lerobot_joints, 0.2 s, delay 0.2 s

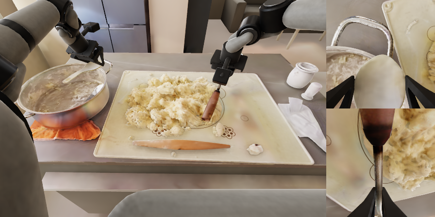R joints -85 40 -79 -80 -18 -28 -66, 548 -155 139, 16 -7 -98, 46 89 1, 8. L joints -61 38 -33 -63 32 65 -37, 650 333 150, 41 -15 -90, -34 -94 1, 65. Torso joints 699. Base. Camera 66 61 484, 70 0 -72, 0 -100 0
{"right_j1.pos": -85.2, "right_j2.pos": 40.3, "right_j3.pos": -79.3, "right_j4.pos": -80.0, "right_j5.pos": -17.5, "right_j6.pos": -27.8, "right_j7.pos": -66.0, "right_grip.pos": 9, "left_j1.pos": -61.5, "left_j2.pos": 38.5, "left_j3.pos": -33.2, "left_j4.pos": -62.7, "left_j5.pos": 32.2, "left_j6.pos": 65.4, "left_j7.pos": -36.8, "left_grip.pos": 72, "t1.pos": 698.7, "forward.pos": 0.0, "left.pos": 0.0, "turn_left.pos": 0.0}

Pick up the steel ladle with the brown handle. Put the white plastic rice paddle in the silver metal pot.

{"right_j1.pos": -88.2, "right_j2.pos": 39.1, "right_j3.pos": -82.6, "right_j4.pos": -87.9, "right_j5.pos": -9.1, "right_j6.pos": -4.5, "right_j7.pos": -70.9, "right_grip.pos": 0, "left_j1.pos": -61.6, "left_j2.pos": 44.7, "left_j3.pos": -35.3, "left_j4.pos": -60.5, "left_j5.pos": 25.8, "left_j6.pos": 55.5, "left_j7.pos": -49.3, "left_grip.pos": 26, "t1.pos": 698.7, "forward.pos": 0.0, "left.pos": 0.1, "turn_left.pos": 0.0}
